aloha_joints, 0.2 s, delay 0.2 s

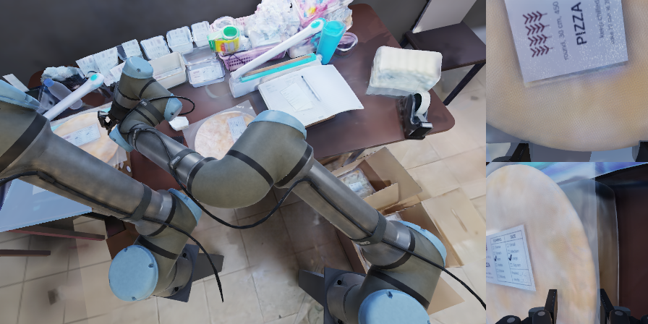R joints -27 -157 -37 -48 125 47, 421 586 103, -31 60 -73, 29 -68 -68, 39. L joints -18 -115 -96 -57 94 137, 305 835 99, -5 3 -100, -91 -42 4, 88. Camera 80 -10 760, 39 14 -91, 15 -98 -8
[-0.318, -2.005, -1.677, -0.991, 1.637, 2.388, 1.00, -0.469, -2.737, -0.647, -0.837, 2.185, 0.823, 0.45]

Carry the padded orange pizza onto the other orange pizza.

[-0.327, -1.994, -1.690, -0.988, 1.637, 2.380, 1.00, -0.461, -2.757, -0.610, -0.851, 2.181, 0.831, 0.45]
